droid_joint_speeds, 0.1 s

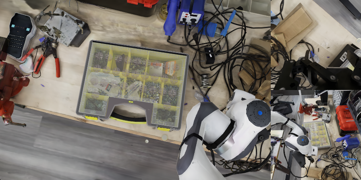R joints 5 10 -26 -124 10 134 -64, 530 -188 183, 2 2 -100, -59 80 0, 88. Camera 359 89 1247, 20 5 -98, 23 -97 0

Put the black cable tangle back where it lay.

[-0.01, 0.02, 0.01, 0.03, 0.00, -0.02, 0.02, 0.00]
